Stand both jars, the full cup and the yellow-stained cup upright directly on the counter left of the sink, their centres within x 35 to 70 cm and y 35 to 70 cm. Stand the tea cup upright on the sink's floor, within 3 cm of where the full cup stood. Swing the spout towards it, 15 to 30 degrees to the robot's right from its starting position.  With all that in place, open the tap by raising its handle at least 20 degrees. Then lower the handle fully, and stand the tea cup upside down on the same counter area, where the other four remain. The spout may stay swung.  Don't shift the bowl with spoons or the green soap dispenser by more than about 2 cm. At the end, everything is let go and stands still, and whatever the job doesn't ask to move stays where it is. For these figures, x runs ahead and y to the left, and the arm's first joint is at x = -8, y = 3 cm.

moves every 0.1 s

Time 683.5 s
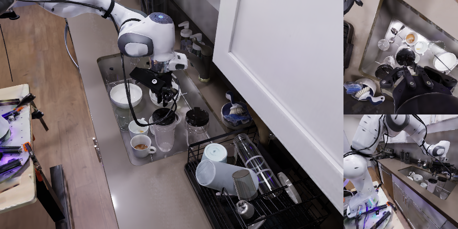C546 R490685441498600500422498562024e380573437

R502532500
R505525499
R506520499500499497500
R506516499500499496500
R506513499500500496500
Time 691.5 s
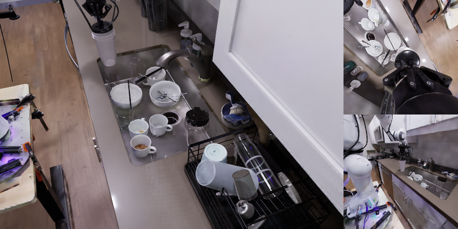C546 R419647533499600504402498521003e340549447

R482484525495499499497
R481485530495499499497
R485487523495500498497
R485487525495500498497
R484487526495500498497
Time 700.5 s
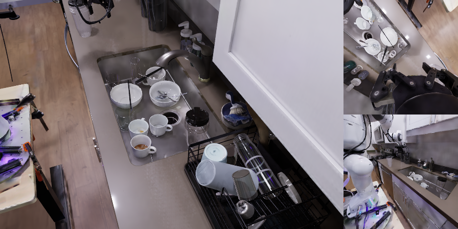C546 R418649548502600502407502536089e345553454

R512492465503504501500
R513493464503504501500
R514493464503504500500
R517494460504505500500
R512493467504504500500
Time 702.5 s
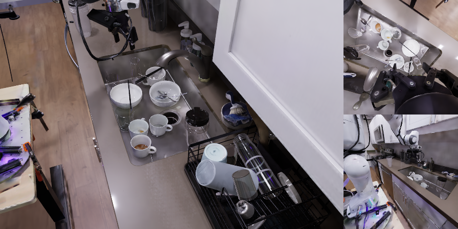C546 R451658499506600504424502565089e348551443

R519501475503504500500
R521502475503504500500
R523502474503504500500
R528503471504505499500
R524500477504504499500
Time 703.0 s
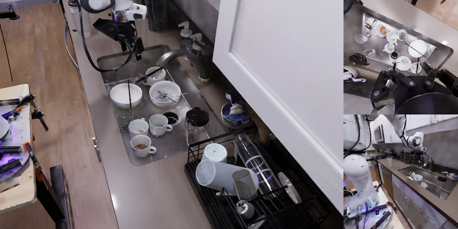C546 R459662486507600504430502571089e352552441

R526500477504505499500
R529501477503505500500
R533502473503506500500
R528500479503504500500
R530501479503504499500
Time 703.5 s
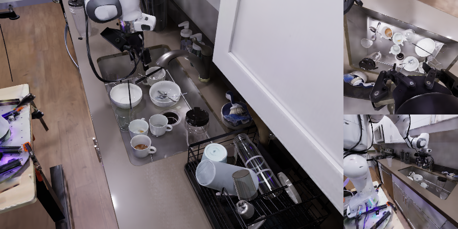C546 R468666475508600504437502577089e357555440

R532501478504505499500
R536502474504506499500
R530500479503504499500
R532501478503505499500
R534501479503505499500
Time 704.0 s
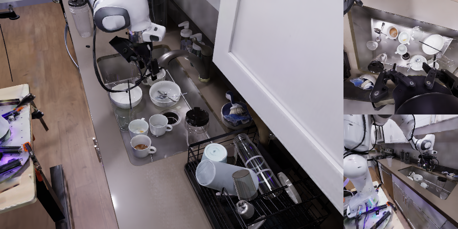C546 R477669465509600504444502583089e363558439

R538502476503506499500
R533500481503505499500
R534502480503505499500
R536502479503506499500
R539503476503507498500
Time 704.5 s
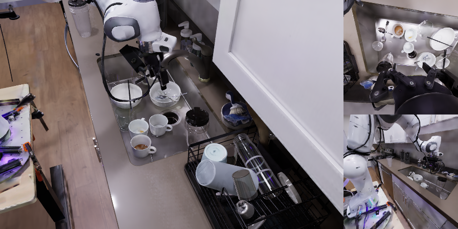C546 R488673455511599504451502587089e371564438

R533501481503505499500
R535502481503506499500
R537503481503507499500
R540504477503508499500
R533502482503507500500
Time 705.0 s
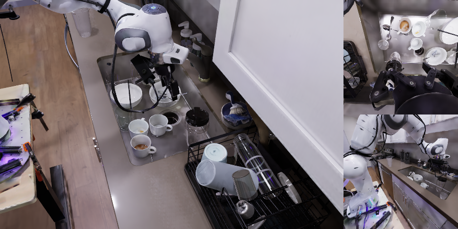C546 R499677446513599504458502591089e378571437

R533504483503507500500
R532505485503507500500
R531505486503507501500
R528504487503507501500
R523501491502506501500
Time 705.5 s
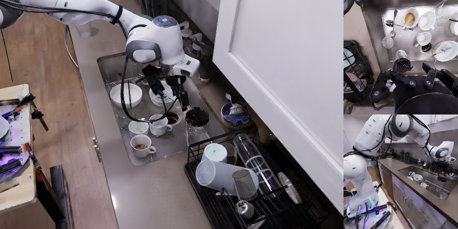C546 R509683438515599503466502594089e385580435

R519500495502505501500
R515499498502504501500
R512498500503504502500
R510498500503503502500
R509497499503503502500
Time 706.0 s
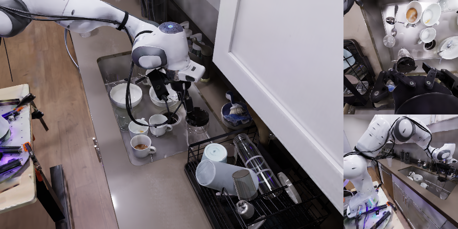C546 R513687436516599502469503595089e389585434

R509497499503503501500
R508497500503503501500
R507495501502503501500
R506493502502502501500
R505491502
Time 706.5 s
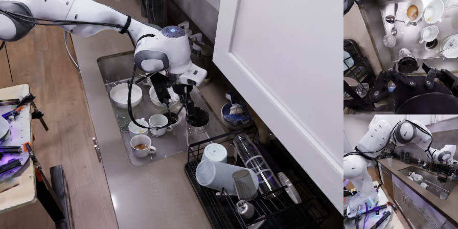C546 R515689435516599502471502596089e390588434

R504489502
R503489502
R502489502502501502500
R501491502
R501494502
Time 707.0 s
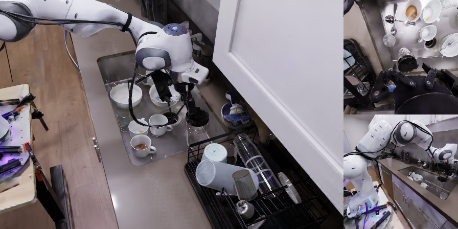C546 R516687436515599504472501596089e390588434

R500498501
hold
hold
hold
hold
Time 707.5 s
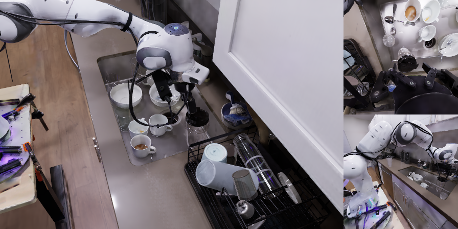C546 R516687436514599504472500596089e391589434

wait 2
R500510500
R500521501
R500533501
R502538501
R505533501
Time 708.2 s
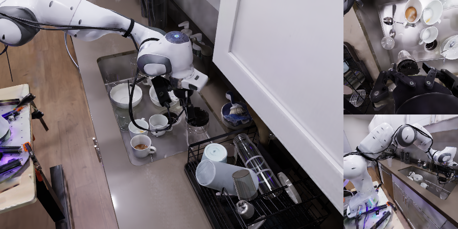C546 R514694436512599504473500596089e392592434

R508528502500500497500
R510521503501500496500
R511517504501499496500
R511514504501499497500
R512511505501499497500
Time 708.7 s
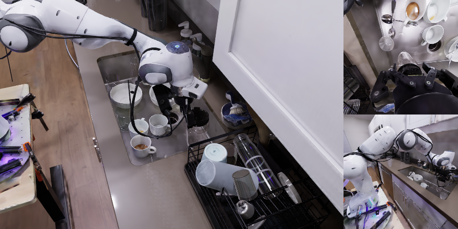C546 R515703436512599503473500596089e394597434

R514508505501499497500
R514507505501500497500
R514506505501500497500
R513506505
R510504504
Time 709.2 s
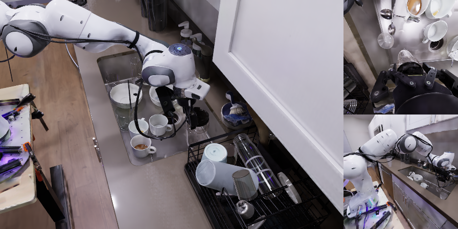C546 R518705437514599503472501596089e396601435

R507503503
R505502503
R504501502
R503501502
R502501502
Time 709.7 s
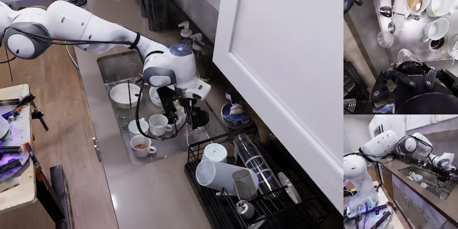C546 R519706437514599503472501596089e396603435

R502501502501500500460
R501500501501500500460
R501500500500500500460
R500500500500500500460
R500500500500500500460
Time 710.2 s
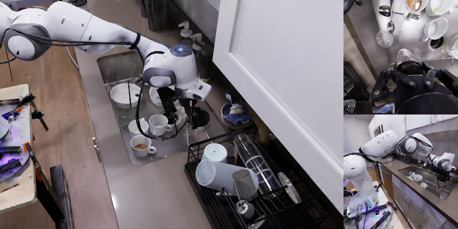C546 R520706437515599504472500596086e396603434

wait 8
R499488499
R499477499
R486461501500499500490
R472448503499498500490
R457446506
R445450508499497501490
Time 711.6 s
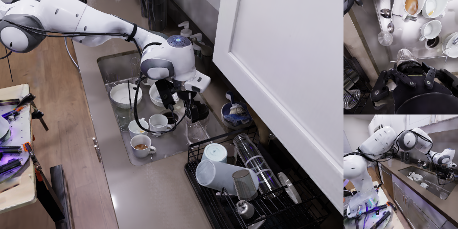C546 R517696439515599505471500596086e393595434

R439457509500497501490
R447469506
R447474505499497499490
R446476505499497498490
R443475507499497498490
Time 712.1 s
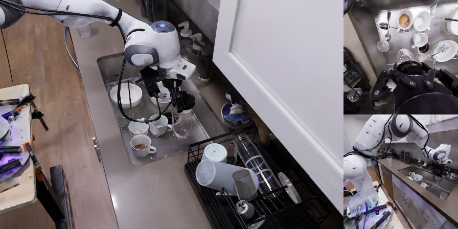C546 R503688443513599505469499595086e384578436

R451476505499497498490
R450474507499497498490
R449473508499497498490
R446473511500498497490
R455476508500499497490
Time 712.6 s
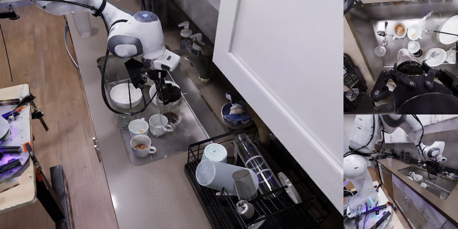C546 R489682449512599505466499594086e374567437

R454476510500499497490
R453476512500499497490
R450475515500499497490
R458478511500499497490
R458477513500499497490
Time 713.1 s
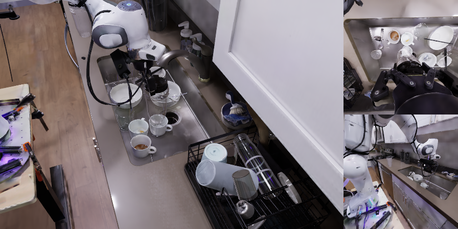C546 R478678455511599506463499593086e365559437

R458477516500500497490
R456476520500500496490
R463479515500500496490
R463479518500500496490
R463479519501499497490
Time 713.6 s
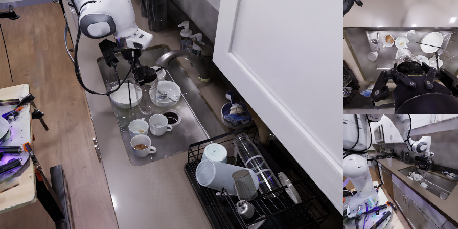C546 R466672465511599505461500592086e355553438

R462478524501499497490
R468481518501500497490
R468481520501500497490
R467481522500500497490
R465480526500499497490
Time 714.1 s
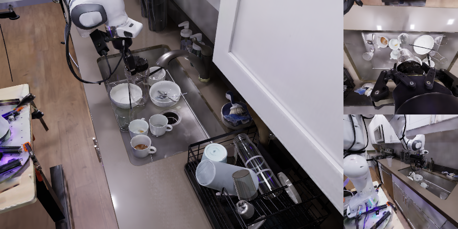C546 R457668476512599506459500591086e348550438

R470482520
R470482521
R470482523501500498490
R469482527501499499490
R473484520
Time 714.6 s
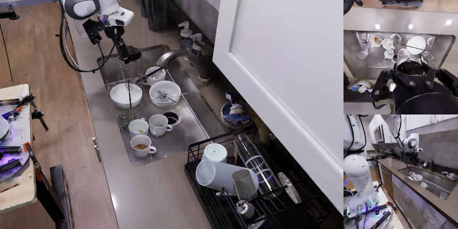C546 R449664489513599507457500590086e343548439

R473484521
R473484523500500499490
R472483528500499499490
R476485521
R477484523
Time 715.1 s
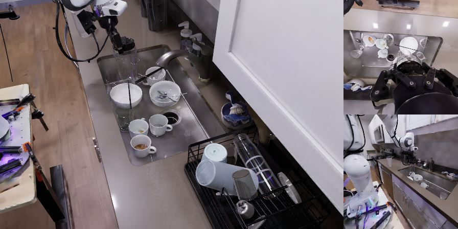C546 R442661502513599507455500589086e340548440

R479483525499500500490
R479482530499499500490
R483484524
R485485526
R486486528500500499490
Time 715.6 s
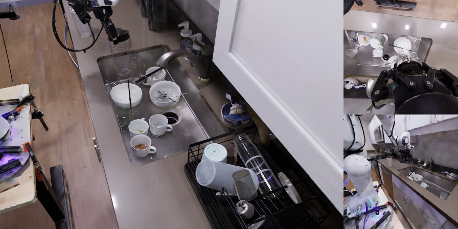C546 R435657514513599507453500588085e339547442

R485486533500499499490
R489489526
R490491529
R491492531499500500490
R490492537499499500490
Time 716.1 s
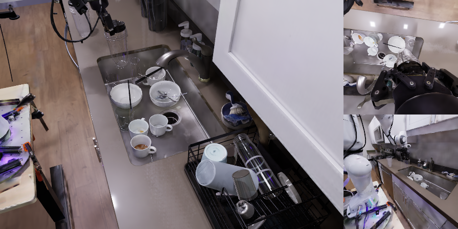C546 R430654527514599508451500587085e339548445

R492493530
R492493532
R492493533499499500490
R491492539
R493493531
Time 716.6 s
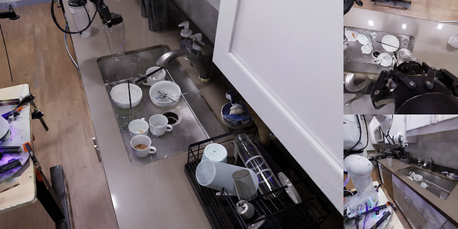C546 R425652541514599508449500586085e342550449

R493494533500499501490
R493494534
R492493539499499500490
R494494531
R493495534499499500490
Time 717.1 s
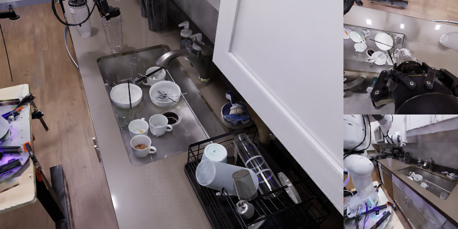C546 R421650555513599509447500585085e345553455

R492496536
R491495541499499500490
R494496533
R493496535499499500490
R493497537499498500490
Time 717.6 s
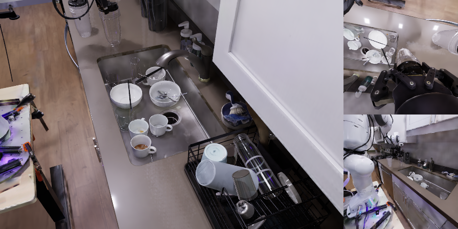C546 R417650569512599509446499584085e348558462

R492496542
R493497534
R493498536499499499490
R492498538
R491498543499498499490
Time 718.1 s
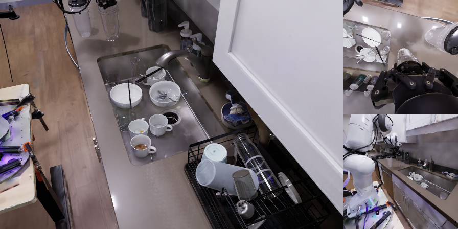C546 R413650582513599509444500583085e351564470

R492498535
R492500537
R493501538499498500490
R492501539
R493501535
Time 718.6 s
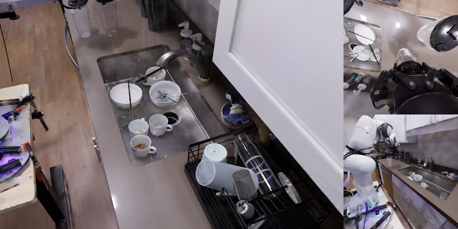C546 R409651595512599509442500581085e352572479

R495507527
R497511520
R499513514
R499510509
R499508506
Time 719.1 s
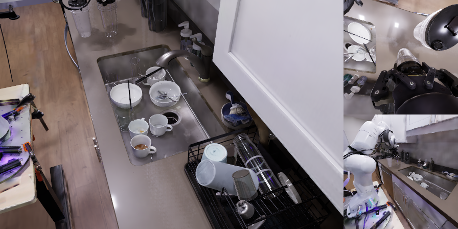C546 R408656602511599509442499581085e353579485

R499505504
R499504503
R499505503
R499505503
R499505503
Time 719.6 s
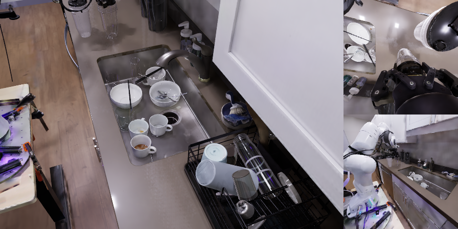C546 R408658602511599508442500582085e354580486

R499505503
R499505503
R499505503
R499505503
R499505503
R499505502
R499505501
R500505500
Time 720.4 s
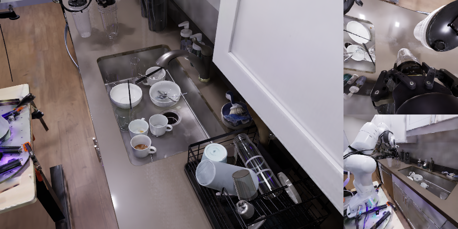C546 R407658603512599508442501581085e353581486

R500505500
R499505499
R499505499
R499505499500499500514
R499505499
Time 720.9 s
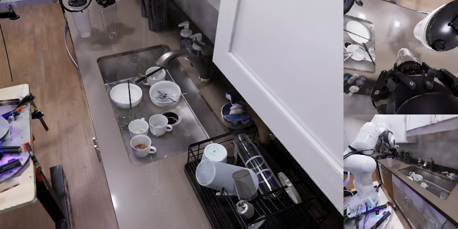C546 R407658603513599509442500581087e353581486

R499505499
R499504498
R499500498
R499495498
R499494498
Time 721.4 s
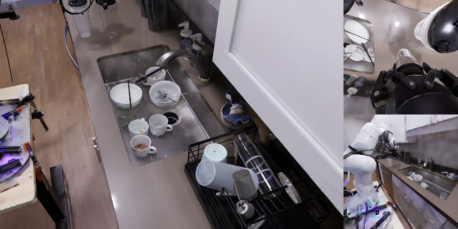C546 R407661603513599509441500581089e353581487

R500494498
R500494498
R500494498
R492491492
R485488487
R478486482
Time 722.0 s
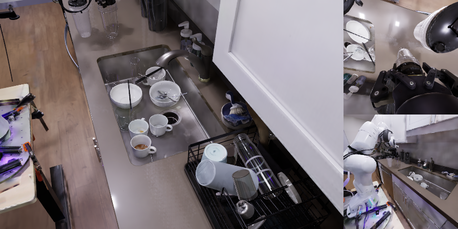C546 R406658602513599509441501581089e352578485

R474485480
R477485469501502501500
R481486460501504502500
R490490450501506503500
R498493445501507503500
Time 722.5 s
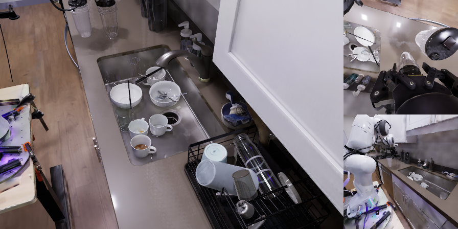C546 R402652592514599508442502581089e348567476

R503495443502507503500
R500498457502505503500
R501501459502505503460
R503503459502504502460
R506505456502504502460
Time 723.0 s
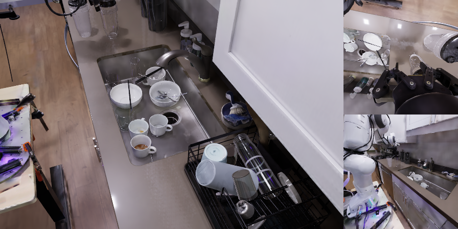C546 R406651576514599508447501585070e345558465

R505504465502503502461
R506505465502503503471
R508507464502502503481
R512509461502503502491
R509507470502502502500
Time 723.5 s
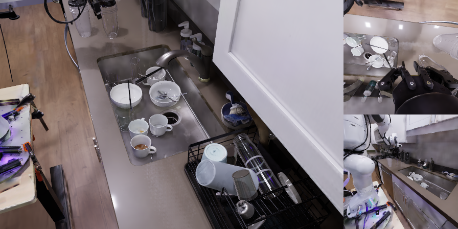C546 R412654561514599507452501588036e343554458

R510509470502502502500
R510511470503502502500
R514514467503502502500
R510510474503501502500
R512511474502502502500
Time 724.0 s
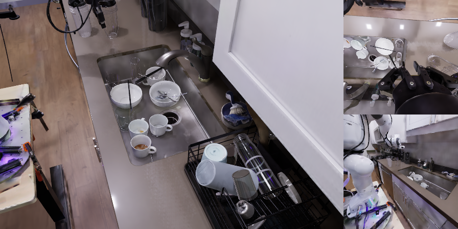C546 R417658550514599507456500590036e343552454

R513513473502502502500
R516516470503503502500
R512513478503502502500
R513514477503502501500
R514514476503502501500
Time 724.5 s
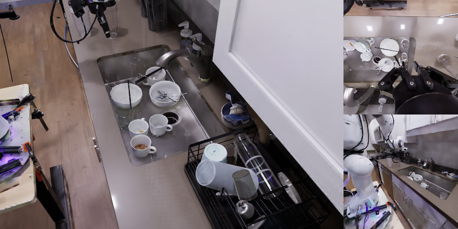C546 R424665538513599507461499592036e344551451

R517517472503502501500
R513513479502501501500
R515514478502502501500
R516515478503502501500
R520519474503503502500
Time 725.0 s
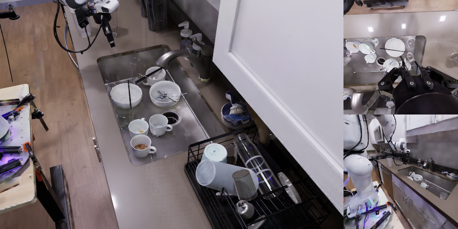C546 R431671526514599507465498594036e346551449

R516515481503502502500
R518517480502502501500
R519520481503502501500
R522524477503502501500
R519521483502501501500
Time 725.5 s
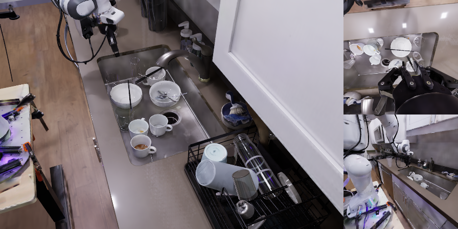C546 R437676515513599507469497595036e348552448

R521521482502502501500
R522522481503502501500
R524524477503503502500
R520520483502502501500
R522521482502502501500
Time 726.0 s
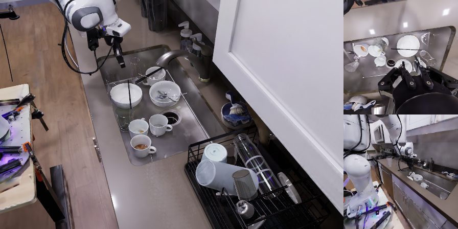C546 R444683504513599507474497596036e353554447

R523521481503502501500
R526524476503503501500
R522520482503502501500
R523521481502502501500
R524522481502502501500
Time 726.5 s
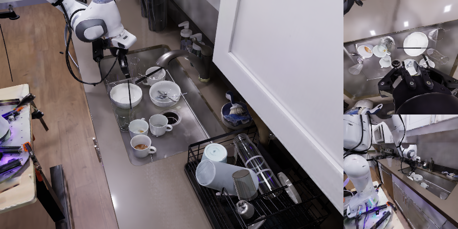C546 R450689493513599507478496598036e357556446

R528524477503503500500
R525520484503502500500
R527521483502502500500
R529522482502502501500
R532524478503503501500
